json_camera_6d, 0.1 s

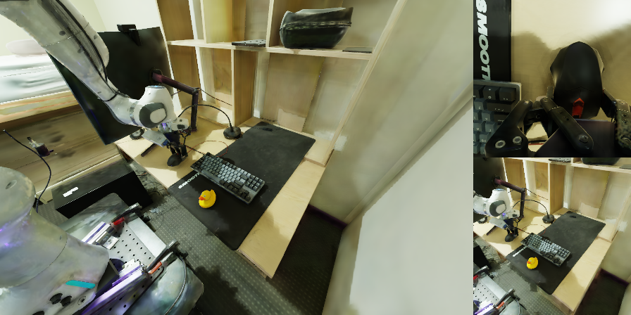R -303 -2 799, 1 78 63, -82 -35 45, 65. Camera 552, -1 -76 -65
{"arm": {"position": [-0.303, -0.002, 0.799], "rotation": [-0.574, 0.518, -0.634, -0.819, -0.350, 0.455], "gripper": 0.065}}

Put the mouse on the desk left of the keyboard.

{"arm": {"position": [-0.307, 0.009, 0.817], "rotation": [-0.588, 0.525, -0.615, -0.809, -0.374, 0.454], "gripper": 0.025}}
